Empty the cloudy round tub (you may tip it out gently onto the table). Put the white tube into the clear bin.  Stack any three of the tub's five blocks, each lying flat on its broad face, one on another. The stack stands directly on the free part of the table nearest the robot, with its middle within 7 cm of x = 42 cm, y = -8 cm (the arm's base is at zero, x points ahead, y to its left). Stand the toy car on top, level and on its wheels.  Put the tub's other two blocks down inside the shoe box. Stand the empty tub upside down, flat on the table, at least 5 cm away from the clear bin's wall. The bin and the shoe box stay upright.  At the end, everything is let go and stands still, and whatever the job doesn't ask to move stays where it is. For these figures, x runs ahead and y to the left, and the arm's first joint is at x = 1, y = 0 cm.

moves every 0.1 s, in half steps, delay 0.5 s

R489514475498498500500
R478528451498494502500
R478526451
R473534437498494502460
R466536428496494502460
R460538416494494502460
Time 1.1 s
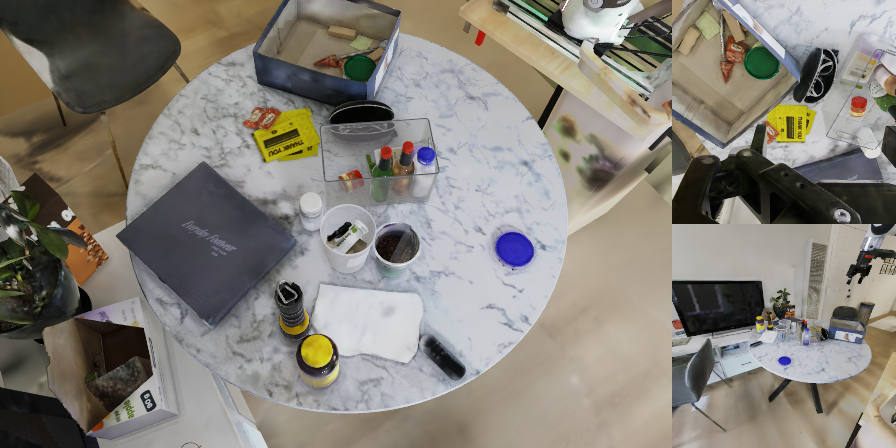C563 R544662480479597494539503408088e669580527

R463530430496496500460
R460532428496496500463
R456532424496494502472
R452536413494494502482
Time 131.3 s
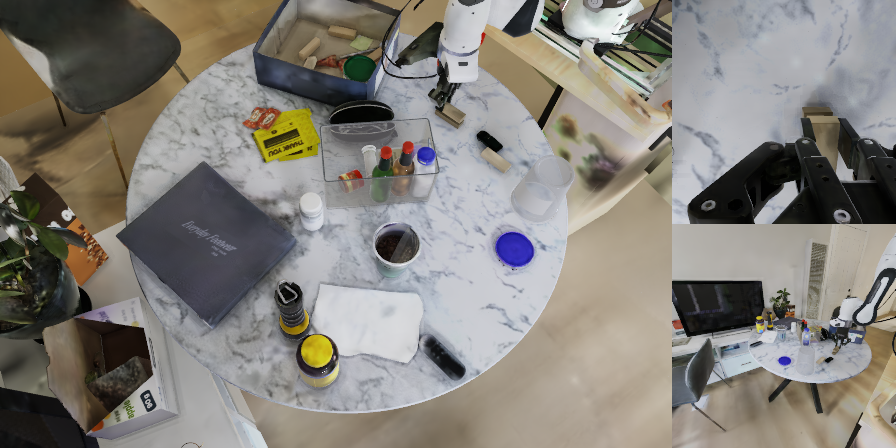C563 R569765470500600500568500573024e608603508

R496500498
hold
hold
hold
hold
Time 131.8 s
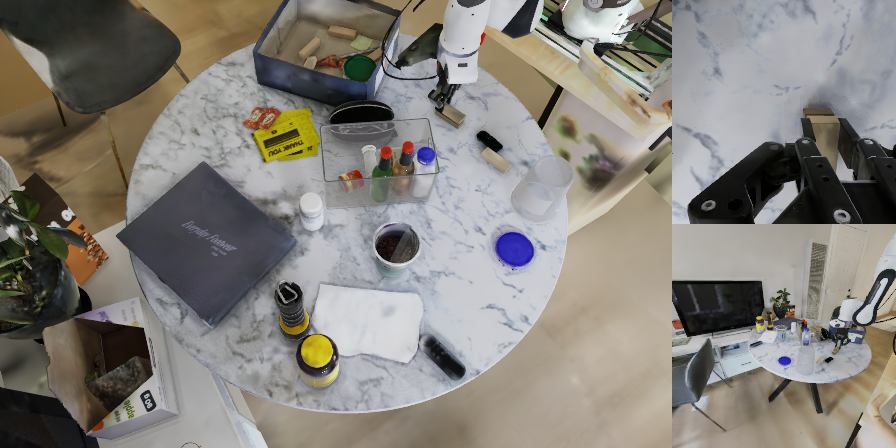C563 R569766470500600500568500574024e607603507

hold
hold
hold
R502504500
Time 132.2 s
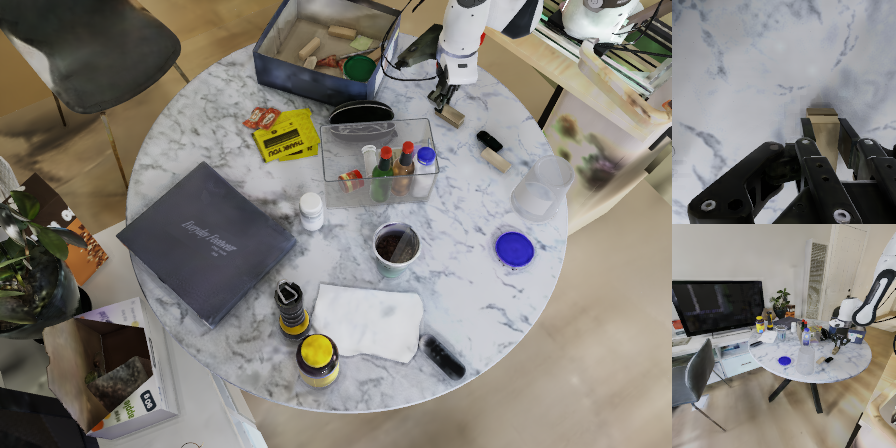C563 R569766470500600500567500575024e607603507

R504508500
R504508500498502500517
R502506498498502500517
R500502498498502500517
R500500498500502500510
hold
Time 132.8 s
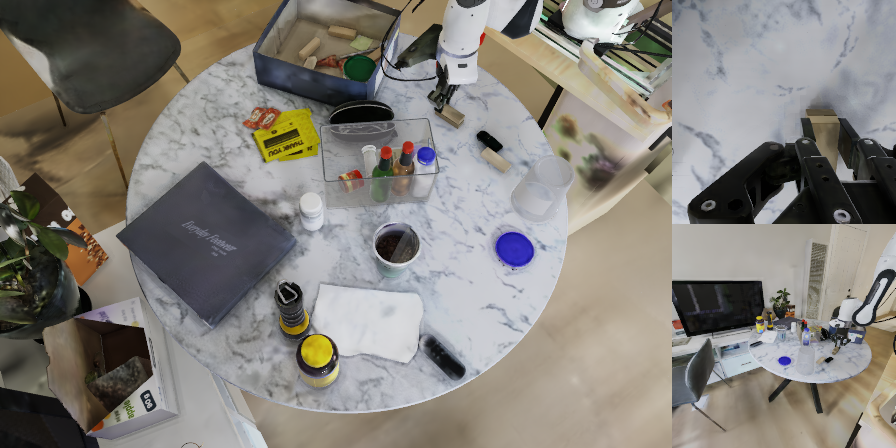C563 R569766470500600501566500575024e607603507

hold
hold
hold
hold
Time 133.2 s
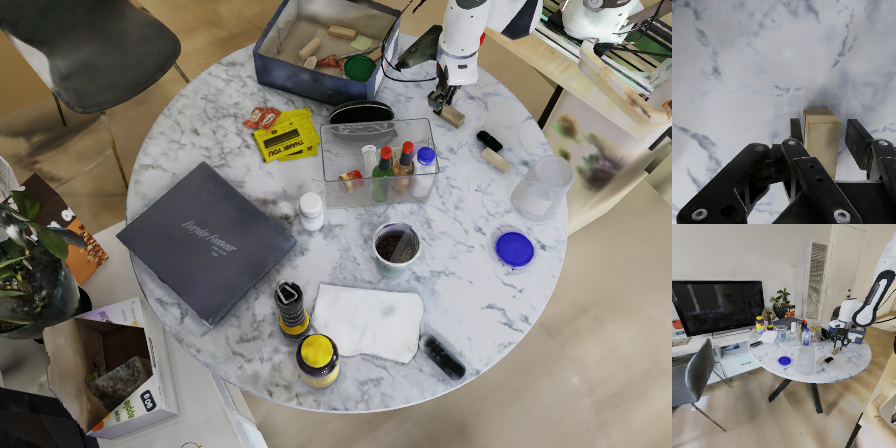C563 R569767470500600500566499575040e607604507

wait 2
R502474498
R502448496
R521438475500502500512
R542434464502500500512
R556442465504500498510
R570458460506500498500
R574470456506502498500
R574480454508502498500
R575484448508504498500
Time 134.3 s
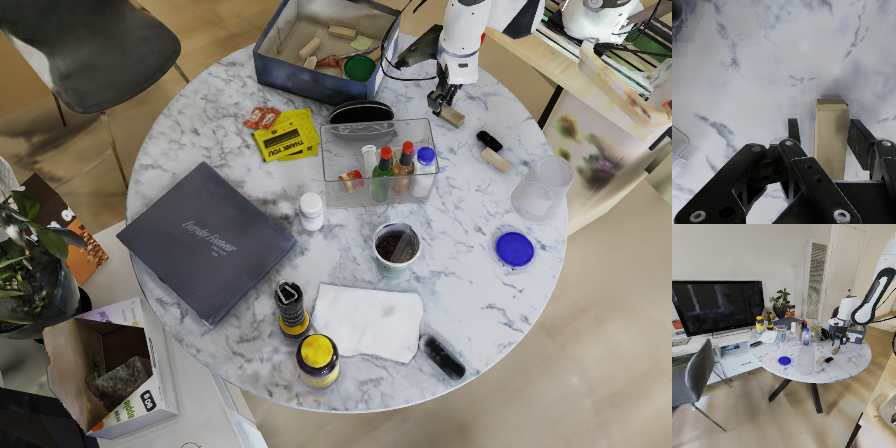C563 R569763466499600498567502574048e608602507

R571486446506504498500
R567486447506504500500
R567486449508502500500
R567486447508502500500
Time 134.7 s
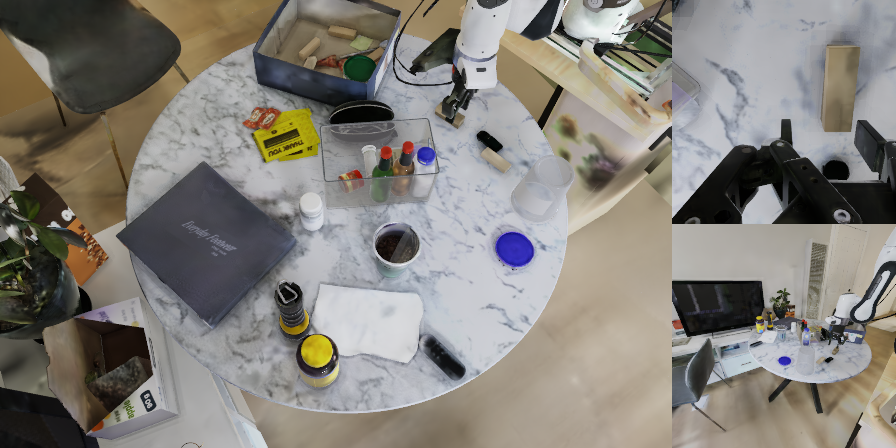C563 R577758457499600497567503575053e613599504

R561486449508502500500
R555496451508502502500
R546502456508502502500
R538508464508502502500
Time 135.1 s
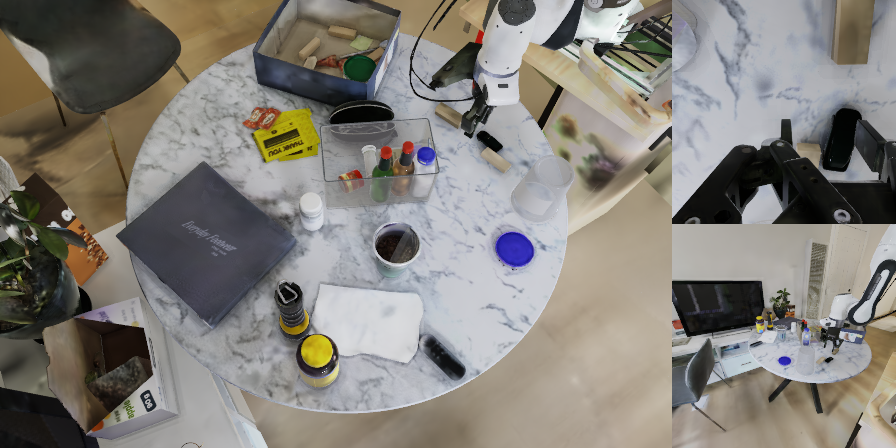C563 R587758445500600497567502574053e616598498

R529514471508502502500
R515514487506502500500
R504522498506502500500
R496528506506500500500
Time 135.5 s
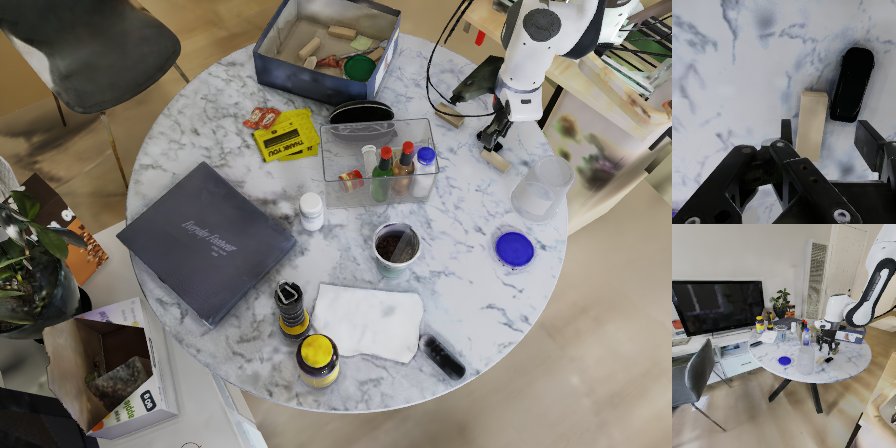C563 R597758435501600497568502574053e619598492

R494530508506500502500
R494528506
R496526502
R498524500
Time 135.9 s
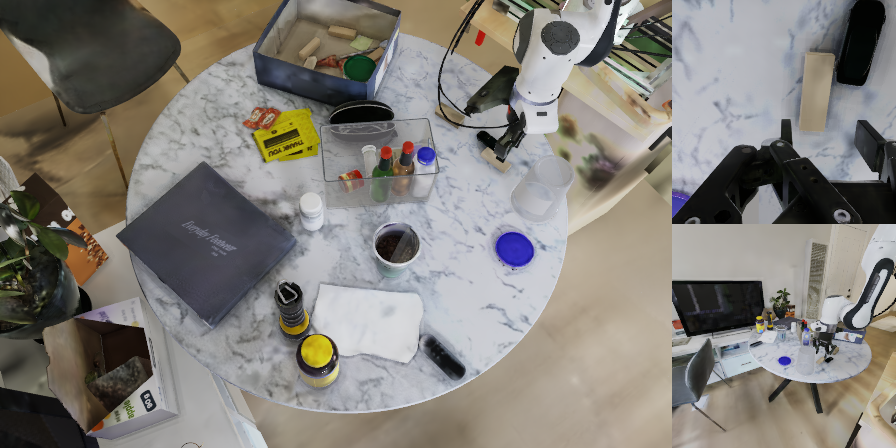C563 R603759429501600497568502573053e621599488

R498524498
R498520498
R498514498
R496508498
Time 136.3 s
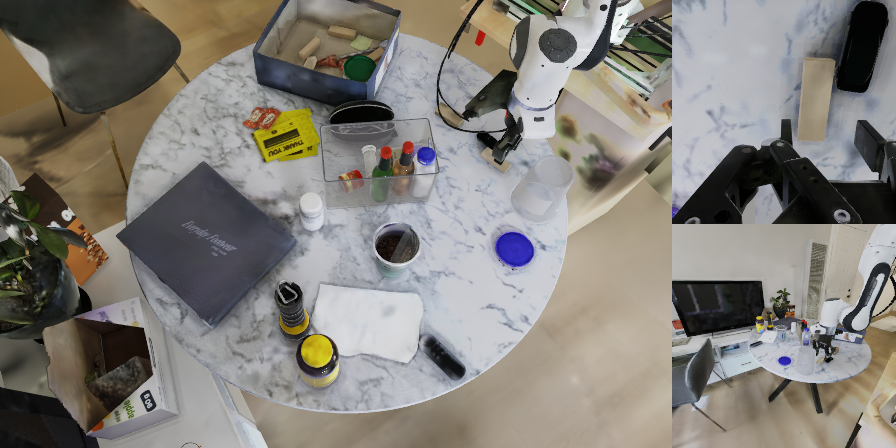C563 R602762430500600500568500573053e619601485

R496504500
R496502500
hold
hold
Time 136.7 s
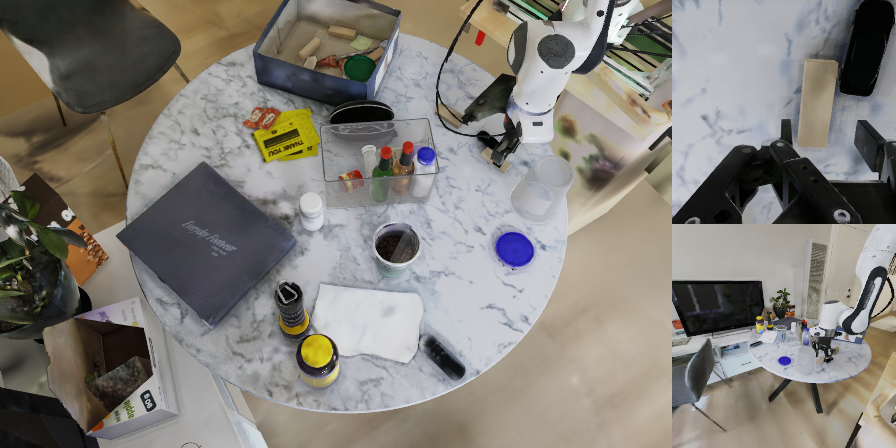C563 R603765430500600500568500573053e618603483

hold
hold
R498508502500504500500
R494516504500508500500
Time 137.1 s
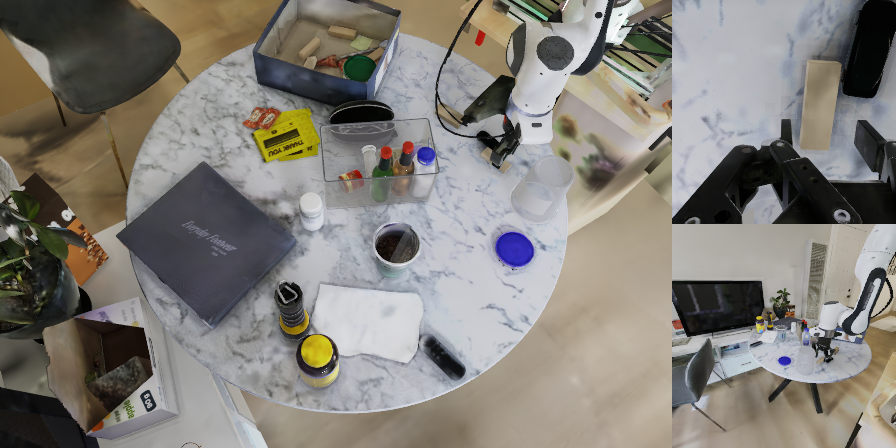C563 R602766430500600500568500573053e618604483

R494522504500508498500
R496522502500506498500
R498518500
R498514498
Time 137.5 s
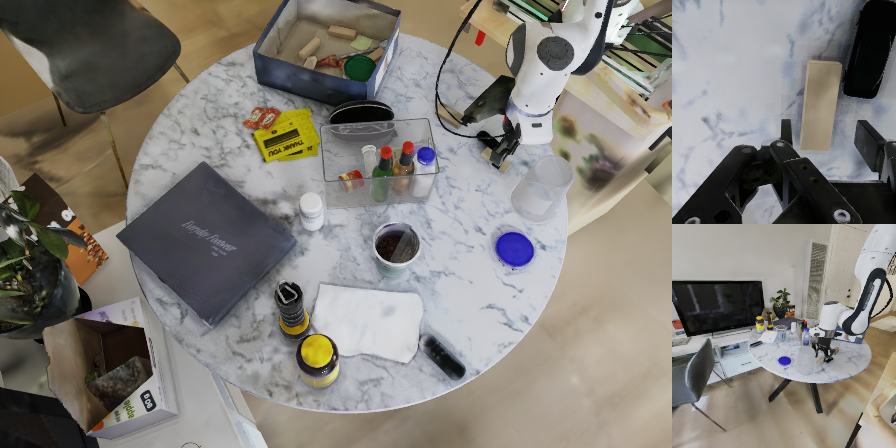C563 R602766430500600500569500573053e618604482

R498510498
R500506498
hold
hold
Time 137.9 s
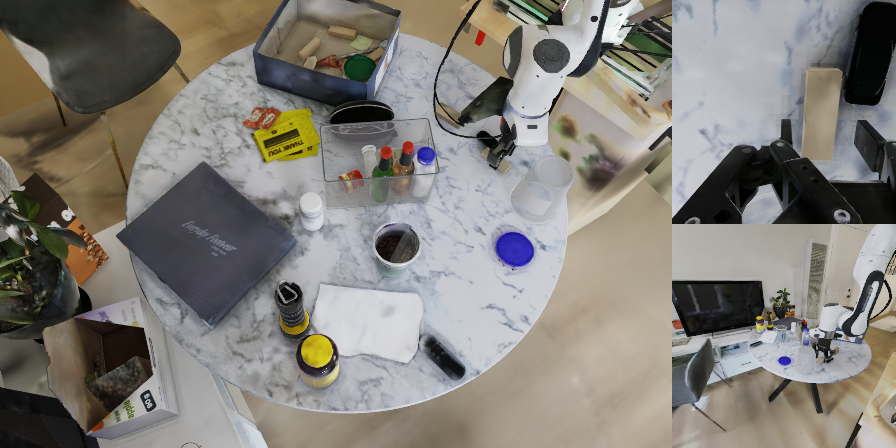C563 R601769431500600500571500570053e617606481

hold
hold
R498500500500500500460
R498500500500500500460
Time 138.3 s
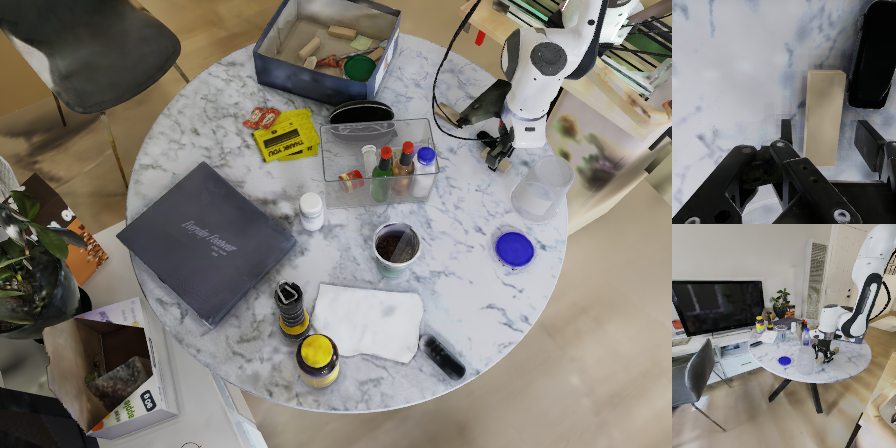C563 R601770431500600500571500570053e616607480

R500500500500500500460
R500500500500500500460
R500500500500500500469
R500500500500500500476
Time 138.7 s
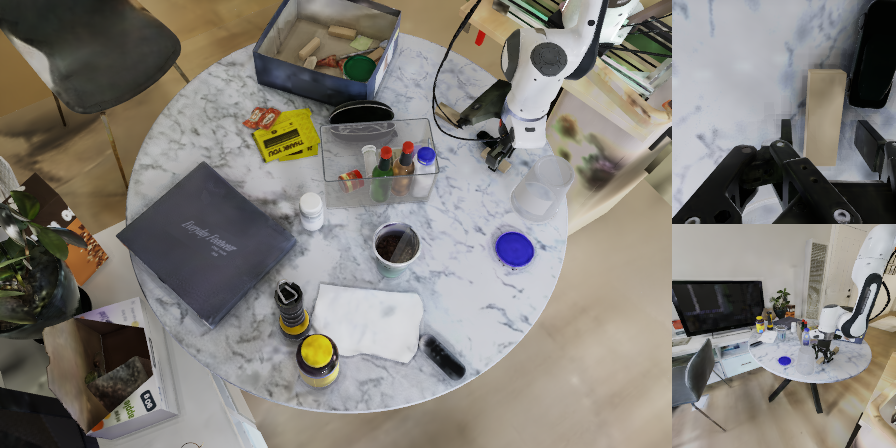C563 R601770431500600500571500570052e616607480

R500500500500500500477
R500500500500500500477
hold
hold
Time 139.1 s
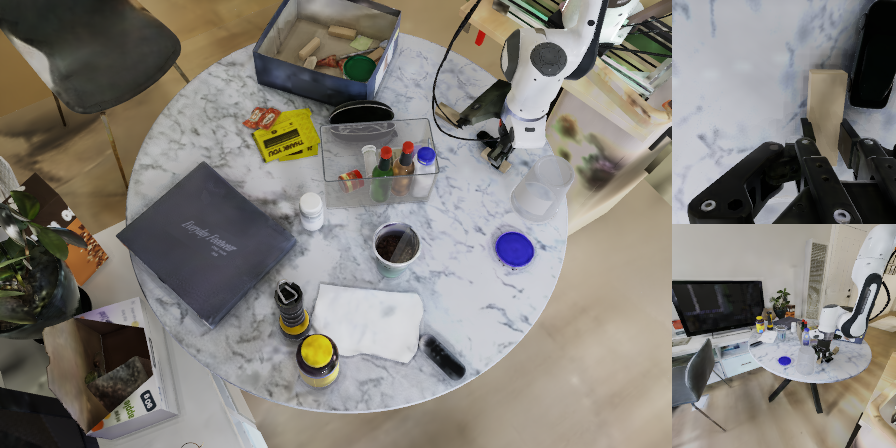C563 R601770431500600500571500570024e616607480

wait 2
R500474500
R500450502
R481428527
R461412560502498500490
R447424591504494500490
R444440609506492500490
R452458608506492498490
R461470602508492498490
R461474596506492496490
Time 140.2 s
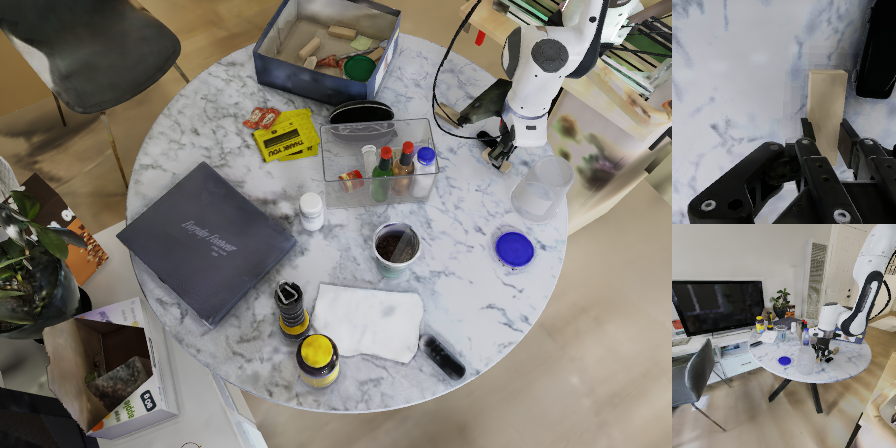C563 R600766429500600498572501569024e616605483

R463476590506492496490
R461478588506492496490
R466480582506492498490
R472482575506492498490
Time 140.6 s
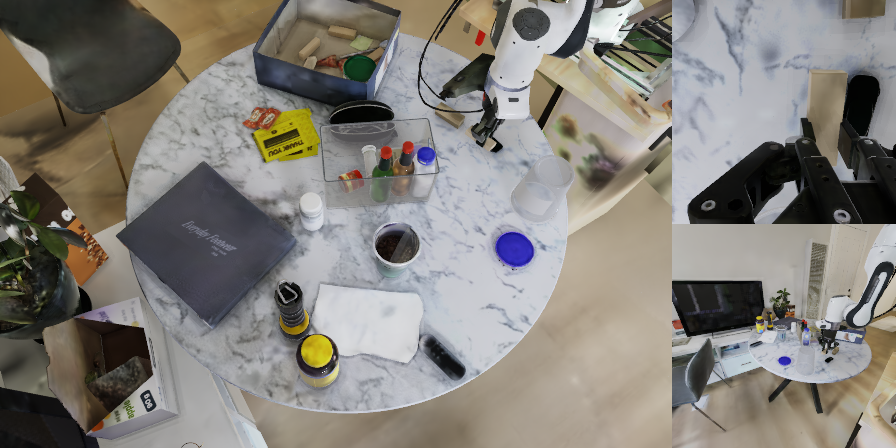C563 R589760441499600497571503570024e616600494

R481482563506492496490
R494482546504494496490
R500492536504494496490
R504500530506494496490
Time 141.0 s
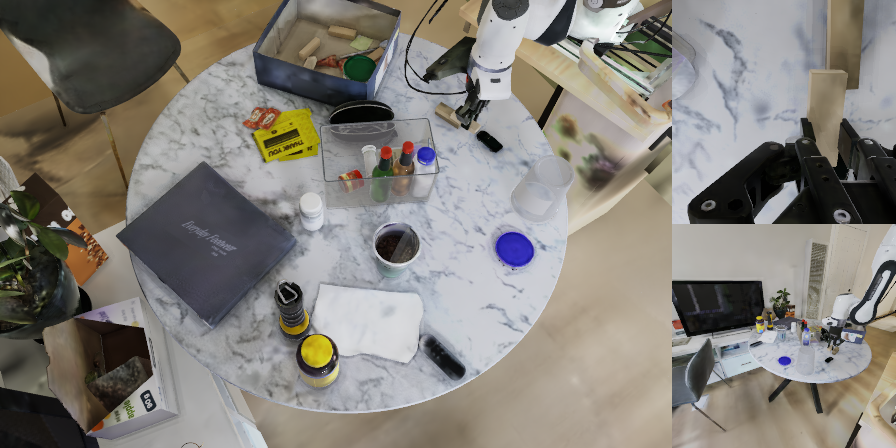C563 R581758452499600498570502572024e615598501

R505506528506494496490
R505510528504494496490
R505510526504494496490
R505514520504494498490
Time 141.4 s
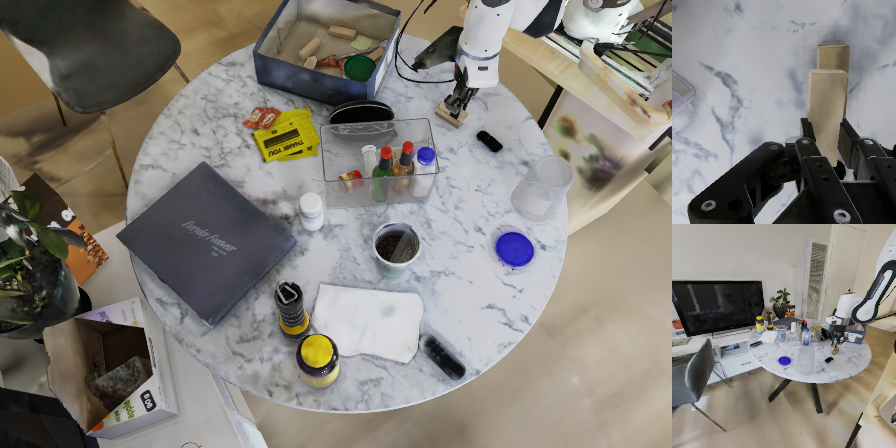C563 R576758459499600498569503573024e614598505

R505516514504494498490
R504518508502494498490
R502516502
R500512500
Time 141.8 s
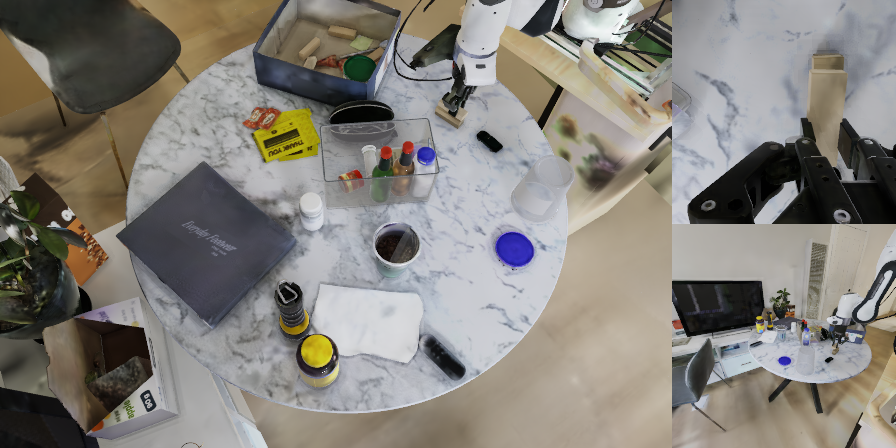C563 R575759461499600498569502573024e614598506

R500508500
hold
hold
hold
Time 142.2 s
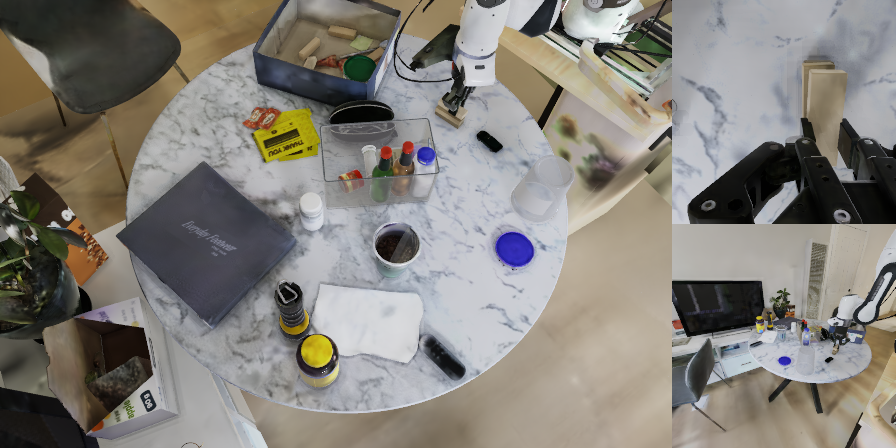C563 R576761464500600500568500574024e612599505

hold
R498504500
R498508500
R498508500500500500517
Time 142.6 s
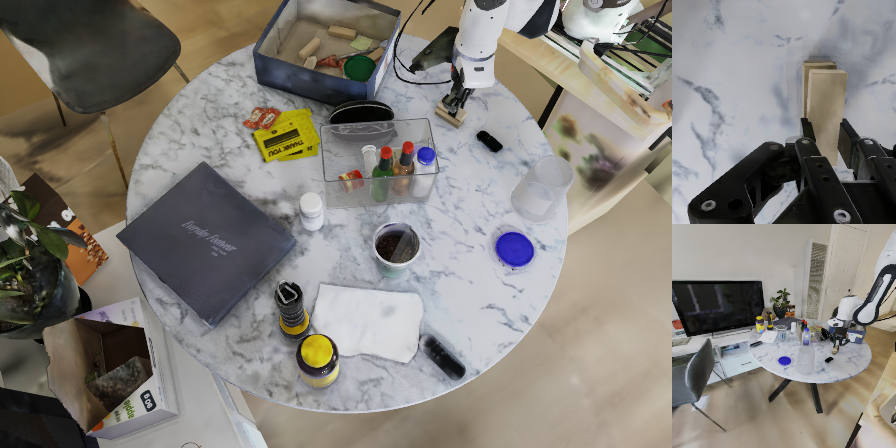C563 R576762463500600500567500574024e611600505

R500506500500500500517
R500504500500500500517
R500502500500500500510
hold
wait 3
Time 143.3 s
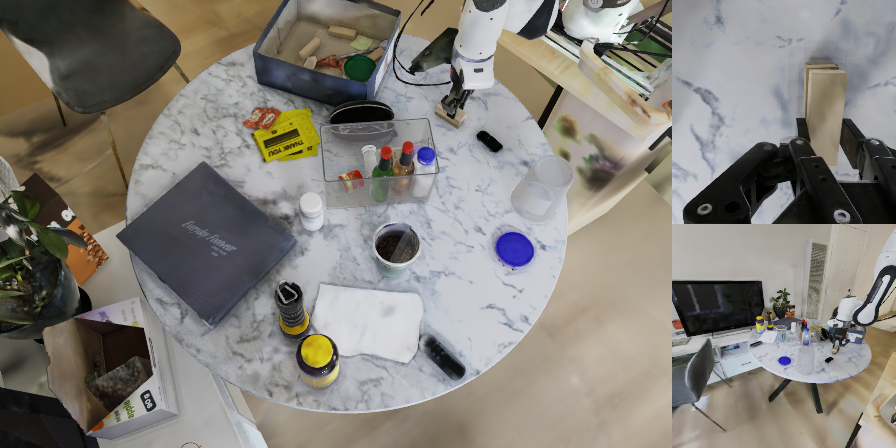C563 R576763464500600500567500575035e611601504

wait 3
R502470496
R506442494
R529446477500506500515
R556458471504510500515
R580478468506512498512
R569488477508510498500
R567498475506512498500
R557506479506512500500
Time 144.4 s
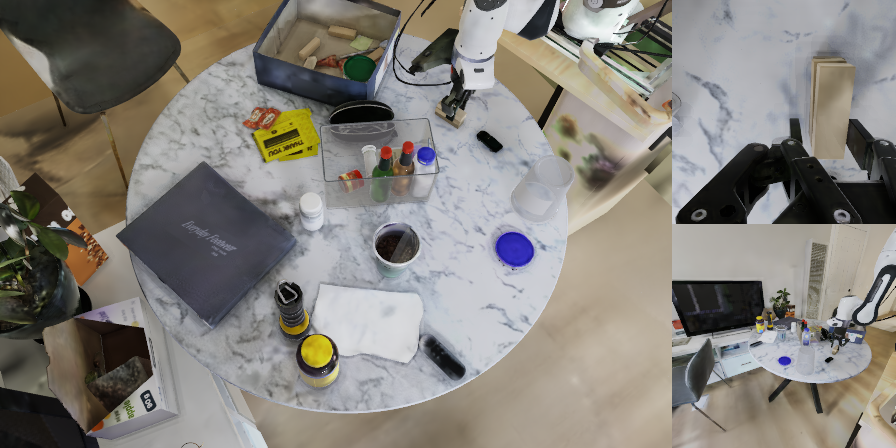C563 R576761461500600498567502574042e612600504

R553510481504512500500
R549512478502510500500
R539510484502508500500
R531514490502506500500
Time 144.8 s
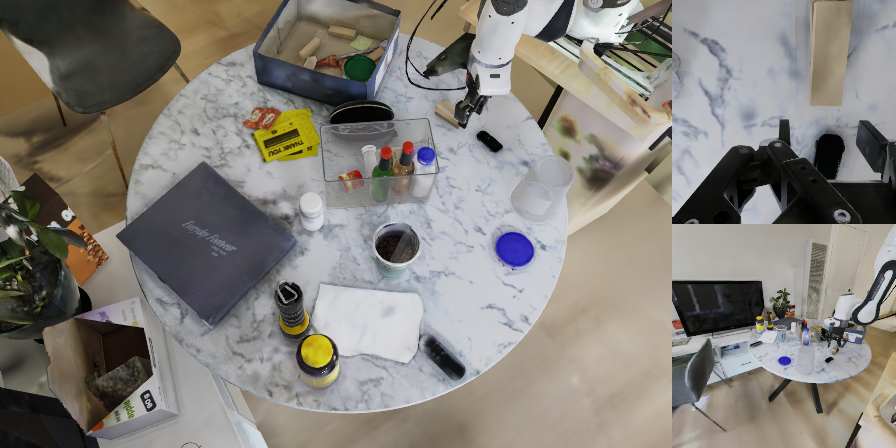C563 R584759454500600498571501571056e615598501

R522516493
R518518495500504500500
R514518495
R512518495
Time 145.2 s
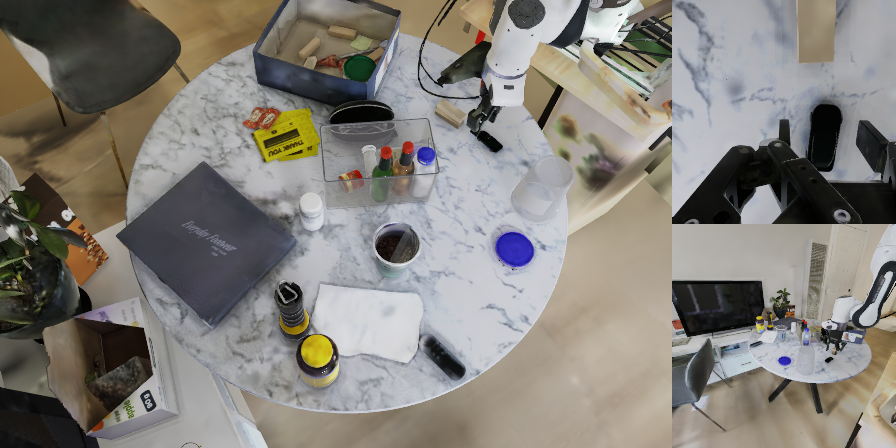C563 R591761449500600500574500567056e617598496

R508518494500504500500
R508516492
R506514492
R504508494
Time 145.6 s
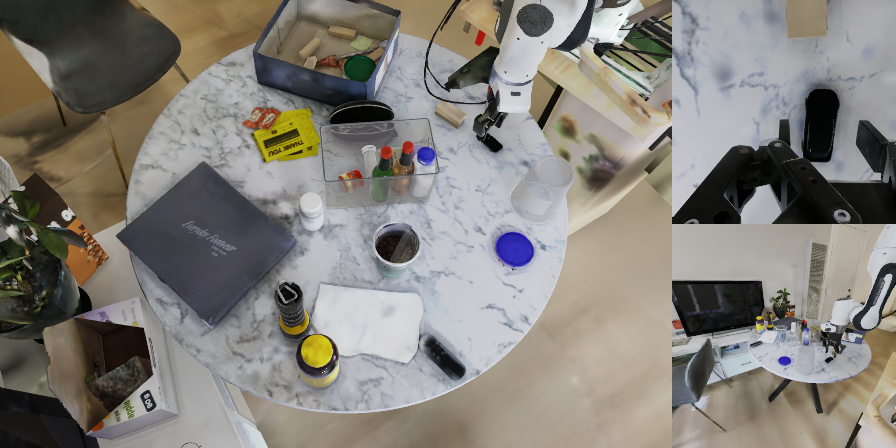C563 R595763448500600500576500565056e618599492

R502504498
hold
hold
hold
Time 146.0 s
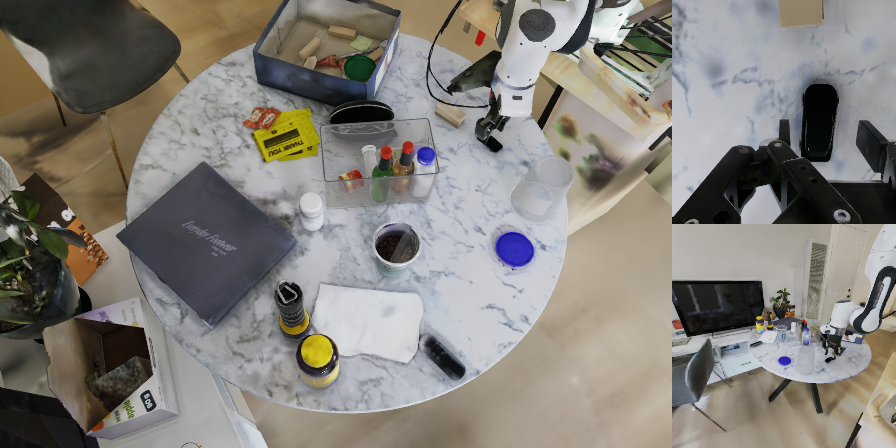C563 R597765447500600500577500564056e617601489

hold
hold
hold
R500508500
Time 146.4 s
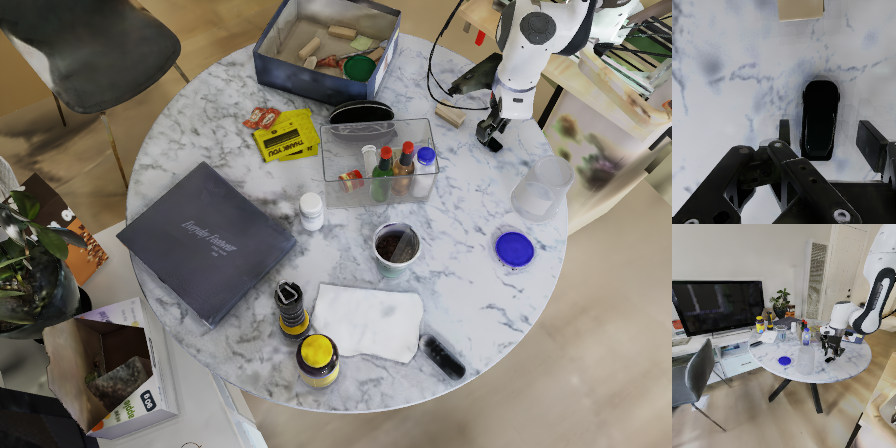C563 R597766446500600500577500564056e617602488

R500514500
R500518500
R500522500
R500522498
R500518498
R500514498
R498512498
R498508498
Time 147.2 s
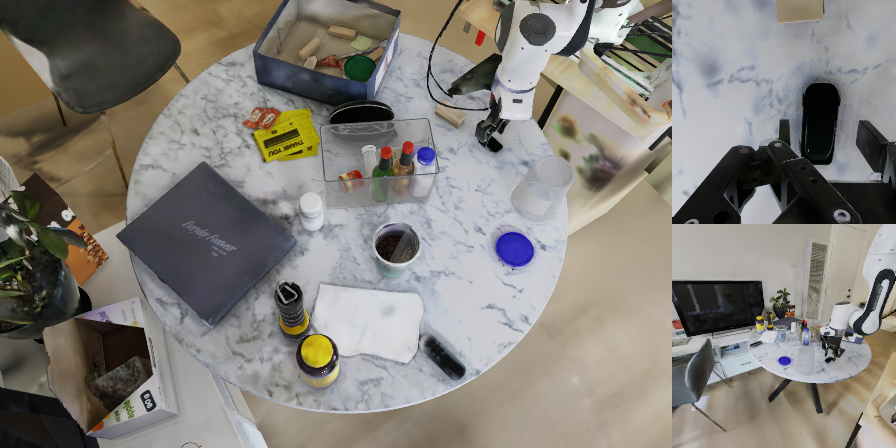C563 R597768447500600500577500564056e617603487

R498506498
hold
hold
R500502500500500500460
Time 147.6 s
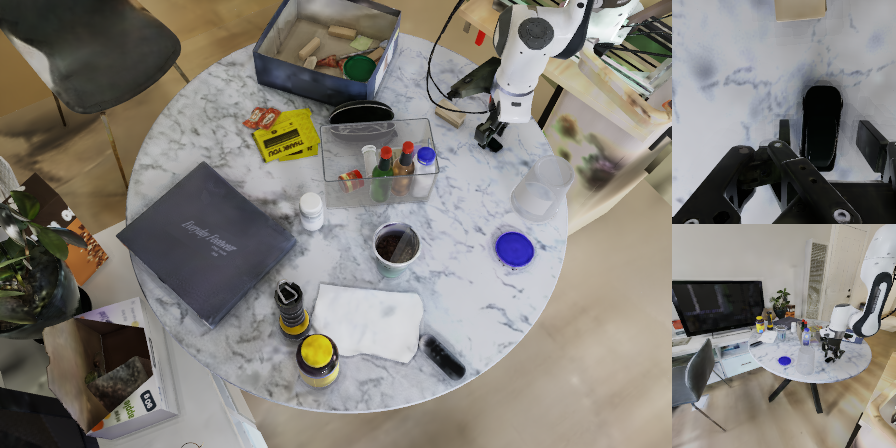C563 R597770447500600500577500564056e616605485

R500500500500500500460
R500500500500500500460
R500500500500500500460
R500500500500500500467
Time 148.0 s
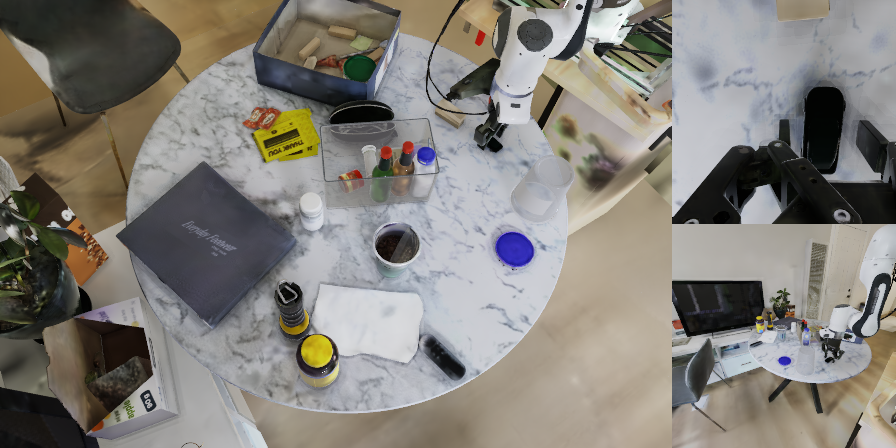C563 R597771447500600500577500564056e616605484

R500500500500500500472
R500500500500500500472
R500500500500500500472
hold
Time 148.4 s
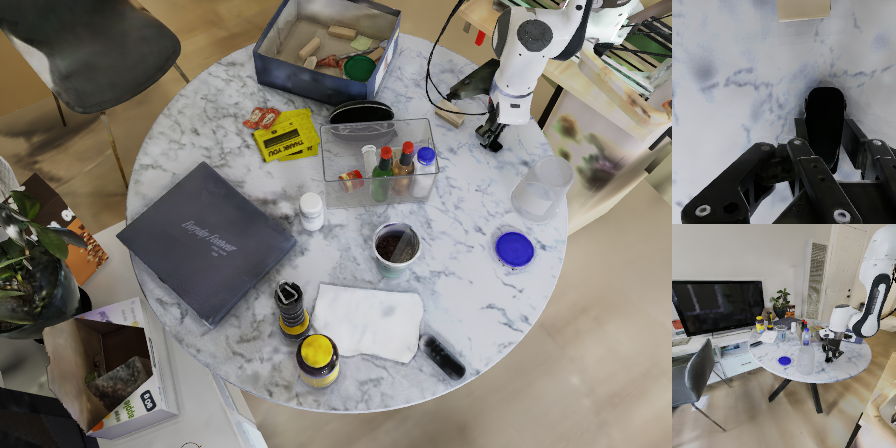C563 R597771447500600500577500564031e615606484

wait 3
R500470500
R500440500
R490398509
R479364527504498500490
R457378558506492502490
R444406585508488502490
R441440599508486500490
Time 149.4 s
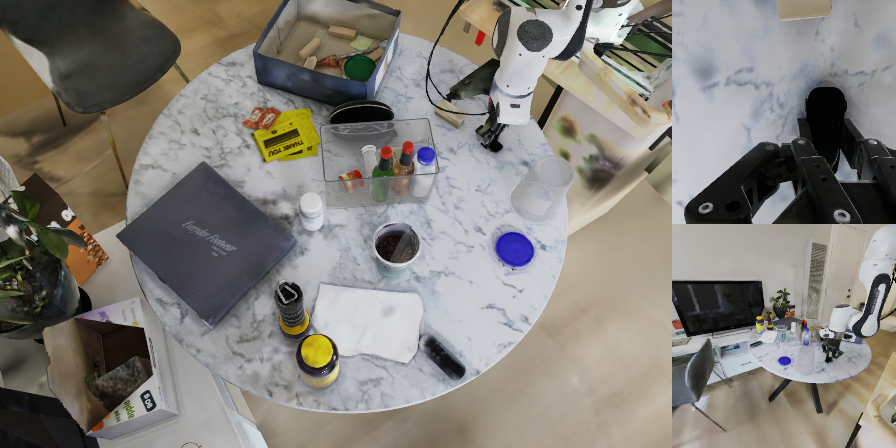C563 R597770446500600500577500564029e616604485

R466468578508490498490
R464486572506490496490
R465494564506488496490
R461496564506488496490
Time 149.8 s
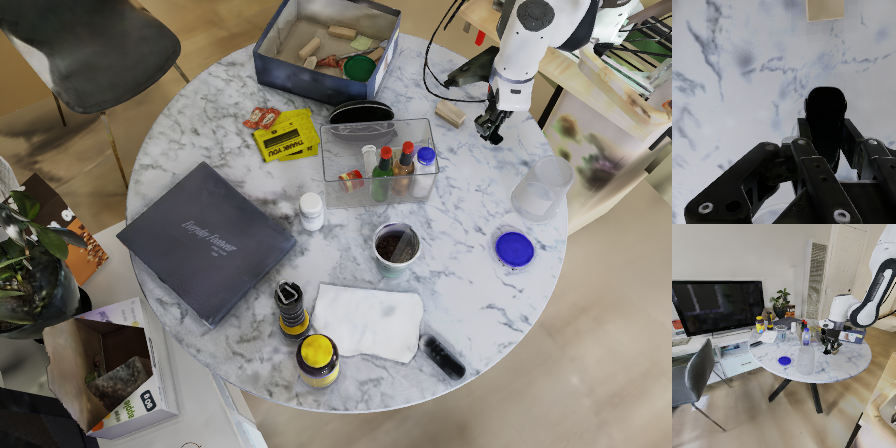C563 R592756444499600497577502563029e619597496

R461496558506488496490
R466506546506490494490
R474514537504492494490
R482520529504492494490
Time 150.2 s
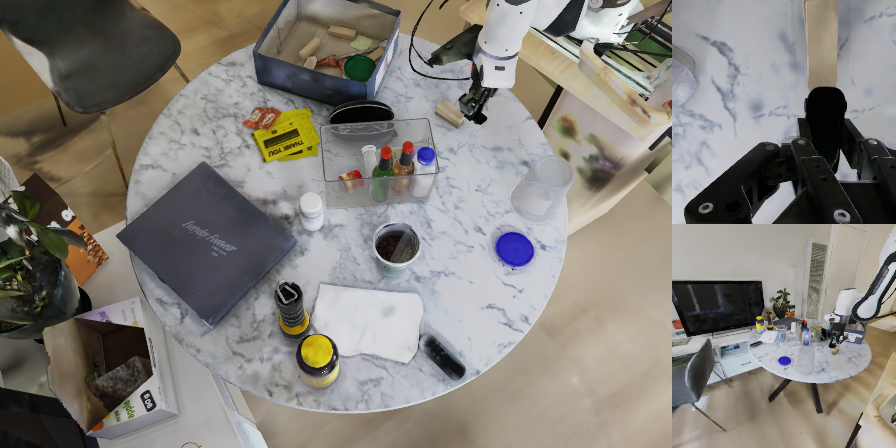C563 R583752454498600498575503566029e622593503

R487522525504492494490
R489520521504492494490
R493520518504492496490
R495520514504494496490
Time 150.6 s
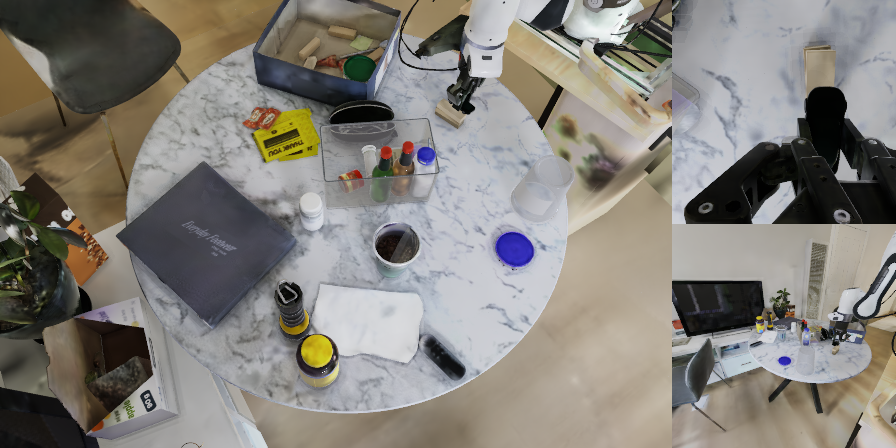C563 R576752461497600498573503568029e620593506

R497520512504494498490
R500520506502494498490
R500514502
R500508500
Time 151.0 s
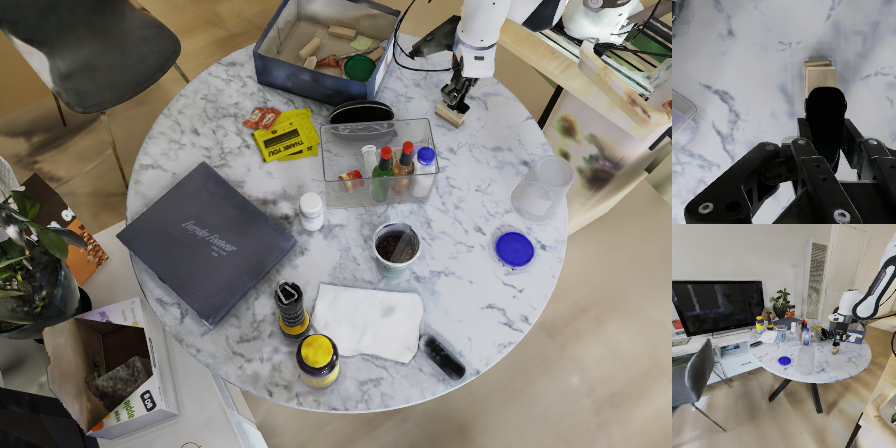C563 R574755463499600499573502569029e617595507

hold
hold
hold
hold
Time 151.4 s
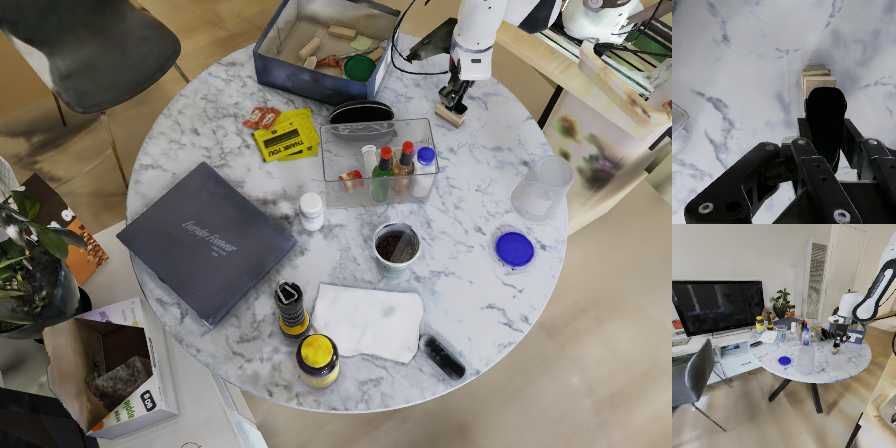C563 R574757465499600500571500570029e615597507

R500502502
R500506502
R500506502
R500506500
R500504500
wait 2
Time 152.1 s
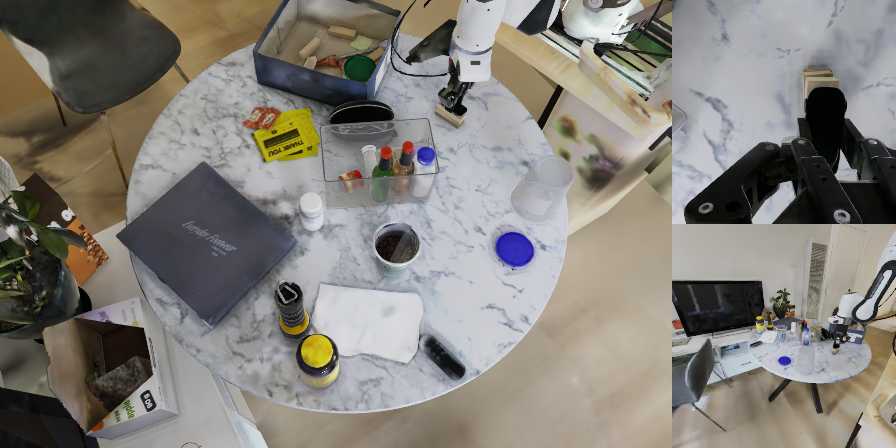C563 R574758465500600500571500571029e614598506

hold
R498502498
R498504496
R498504496
